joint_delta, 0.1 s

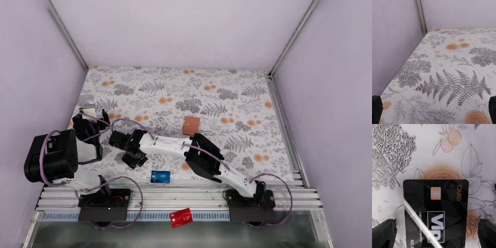R joints 72 143 121 -54 4 15, 183 200 19, 15 20 -97, 82 -57 1, 72. L joints 14 91 13 65 -3 7, 356 409 114, 93 31 -22, 28 -95 -13, 93. Camera -110 4 850, 49 -4 -87, 0 -100 4

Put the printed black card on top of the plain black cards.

R500510499507498501501
